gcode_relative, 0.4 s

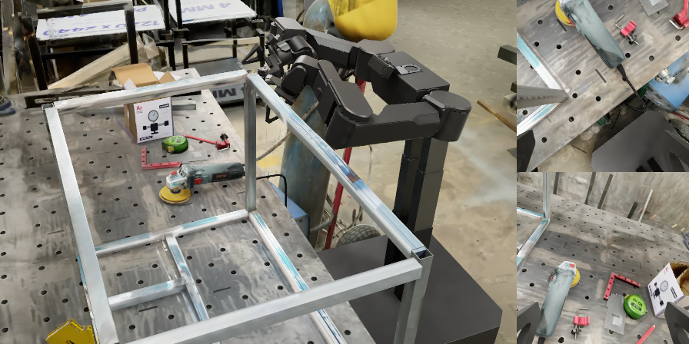R 425 -225 366, 95 -1 -33, 9 -95 29, 99. L 415 -52 308, 40 -26 -88, -61 -79 -4, 99. Camera 996 1425 1175, -28 -78 -56, -94 34 0

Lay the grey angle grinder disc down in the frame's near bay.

T2 G91 G1 X11.5 Y-38.9 Z-19.6 A-2.2 B5.2 C0.1 S99.2
